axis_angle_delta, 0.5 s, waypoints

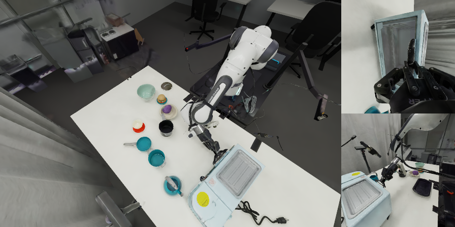R 626 216 187, 9 88 -46, 6 46 89, 21. Camera 970 154 990, -39 -36 -85, -67 74 -1

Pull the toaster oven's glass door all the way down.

position: -0.6 -6.5 -4.0; rotation: 0.98 -0.18 -0.12 3.9; gripper: 0.0
